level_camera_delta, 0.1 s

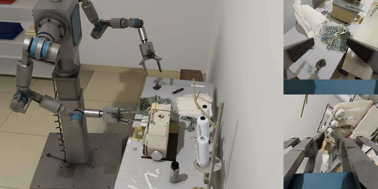R 1 1157 1458, 99 0 -11, -6 87 -49, 29. L 83 1164 1922, 28 74 -61, -92 1 -40, 92. Base. Camera 1335, 0 57 82, 100 0 0

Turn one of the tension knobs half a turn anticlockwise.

R500499500548500495502 L500500500500500500501 B500500500
